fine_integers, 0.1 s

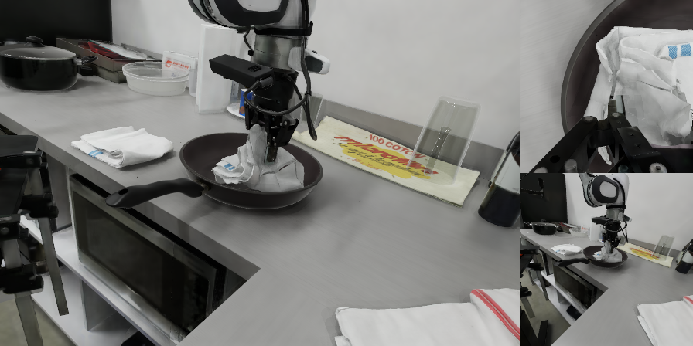R 587 -3 100, 0 0 -100, -20 98 0, 42. Camera 302 -526 343, 43 79 -43, 90 -41 14
58744,-297,10024,3128,-31253,-42,4188

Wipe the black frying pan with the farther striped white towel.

59361,-796,7237,3287,-31214,29,184
